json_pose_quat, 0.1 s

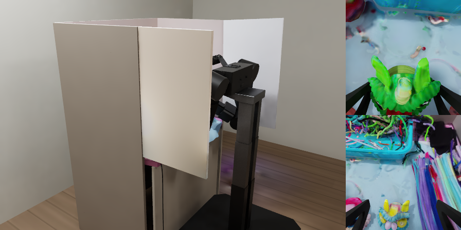R 440 -186 134, 74 0 -67, 0 -100 0, 98. L 475 69 37, 54 3 -84, 2 -100 -2, 87. Camera -660 1460 798, 55 -76 -34, -81 -58 0
{"right": {"position": [0.440, -0.186, 0.134], "rotation": [0.002, 0.914, 0.000, 0.405], "gripper": 0.098}, "left": {"position": [0.475, 0.069, 0.037], "rotation": [0.011, -0.960, -0.008, -0.281], "gripper": 0.087}}

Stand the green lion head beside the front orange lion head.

{"right": {"gripper": 0.100}, "left": {"position": [0.450, 0.061, 0.049], "rotation": [0.001, -0.955, -0.007, -0.296], "gripper": 0.081}}
